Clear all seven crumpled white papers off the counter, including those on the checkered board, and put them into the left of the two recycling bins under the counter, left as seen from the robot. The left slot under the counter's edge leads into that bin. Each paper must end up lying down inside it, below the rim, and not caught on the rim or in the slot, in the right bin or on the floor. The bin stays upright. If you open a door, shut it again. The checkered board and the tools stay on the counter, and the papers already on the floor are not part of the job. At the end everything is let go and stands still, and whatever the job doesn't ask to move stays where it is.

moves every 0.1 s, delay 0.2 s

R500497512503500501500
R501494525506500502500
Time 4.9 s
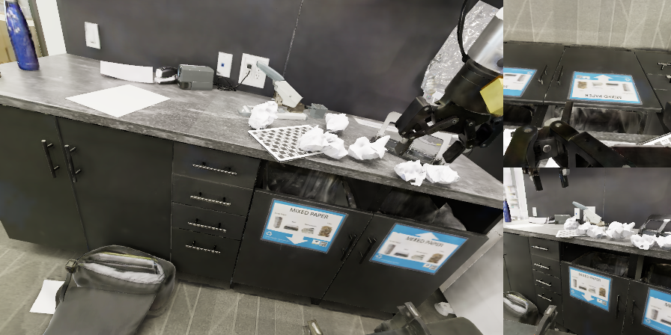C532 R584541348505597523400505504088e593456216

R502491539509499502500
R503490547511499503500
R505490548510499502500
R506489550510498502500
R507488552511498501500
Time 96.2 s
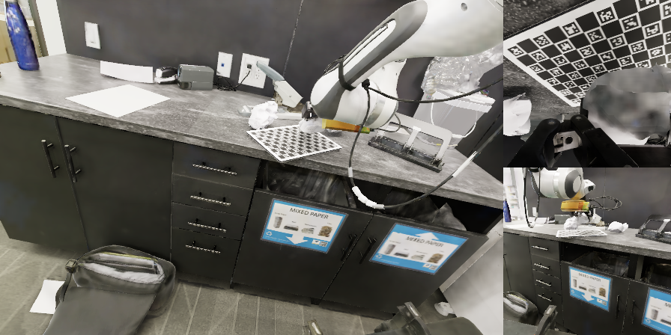C532 R563567446492576565401500487061e581463312

R500502501
R499501502
R499501502
R499501502
R500501502
R500501502
R500501502
R500503488503500501490
R499505474505500501490
R499507460507500501490
R499507450508500501490
R499505444508500501490
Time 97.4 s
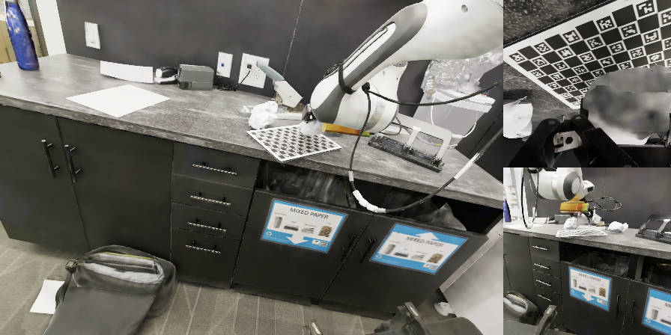C532 R563570442492574567401500488061e581463311

R500500457506500501490
R500498456506500501490
R500497456506501501490
R500499450507501502490
R499499457505501502490
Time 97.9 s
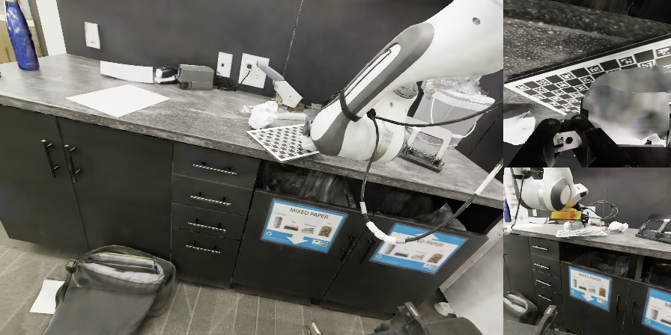C532 R563574428492569572401501488061e581460308

R498501456505501502490
R498501455504501502490
R497503451505501503490
R497501459504500503490
R497506460503501503490
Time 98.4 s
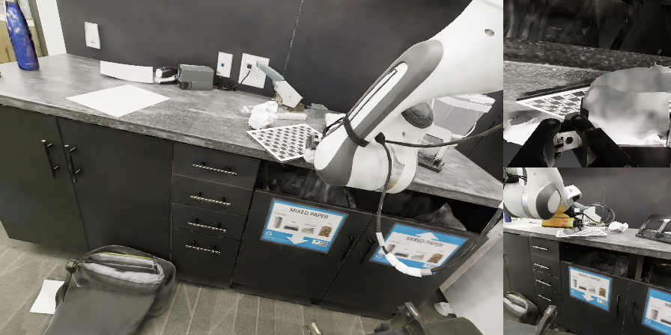C532 R563578413492565576401500490061e581459306

R496511461502501503490
R495516459501502504490
R495513468501501504490
R494522475500502504490
R494529481499502504490
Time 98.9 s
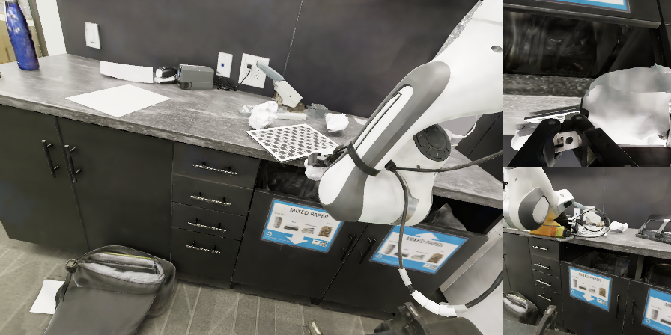C532 R564583398492565576400497492061e580460307

R493537483498503505490
R493529489499502504490
R494532499500503504490
R494534510501503504490
R493539519501504505490e488540534
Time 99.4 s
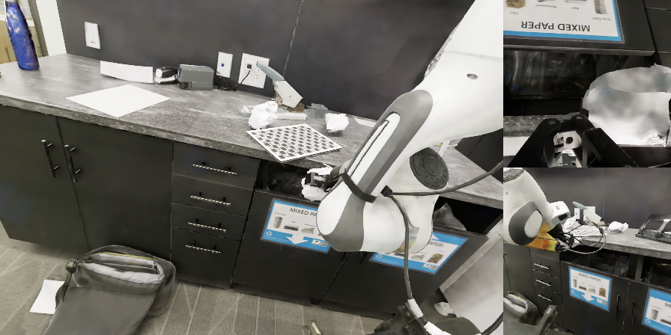C532 R563595391492568573400493495061e578466314

R493531519502504504490e489535528
R495530527504503503490
R495528534505503503490
R496529541506504503490
R497522535506503503490
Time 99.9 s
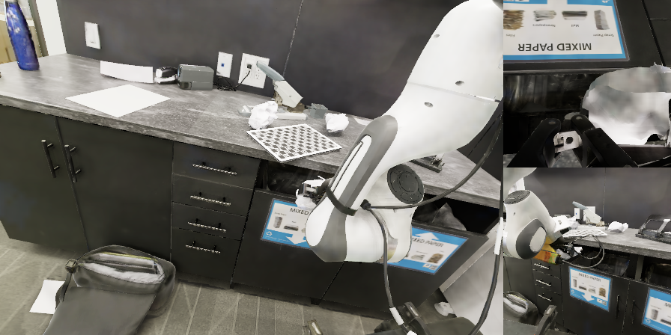C532 R563607396493569572400490500061e575477323

R498521538508503503490
R499519542509503503490
R501520547510503502490e492546521
R500515539509503502490e492538516
R501513541510502502490
